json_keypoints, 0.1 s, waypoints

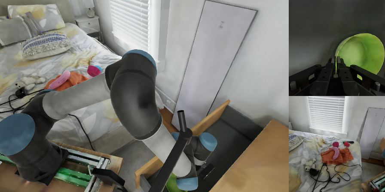R 194 -597 -108, -19 17 -97, -76 60 25, 3. Camera -171 -470 752, 72 19 -67, 25 -97 0
{"arm": {"points": [217.3, -617.4, 7.7, 203.0, -604.2, -111.2, 185.6, -590.5, -105.4]}}

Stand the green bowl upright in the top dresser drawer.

{"arm": {"points": [217.6, -617.1, 10.4, 218.4, -616.1, -113.6, 170.4, -578.6, -97.7]}}
